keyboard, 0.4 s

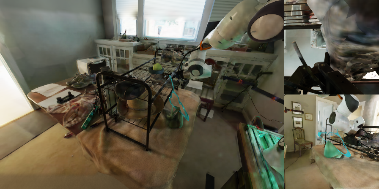R 203 360 897, -77 35 54, -58 -1 -82, 64. Camera 591, 1 52 85, 100 -2 0

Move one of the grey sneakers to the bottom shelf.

> a10 f3 w5 x40
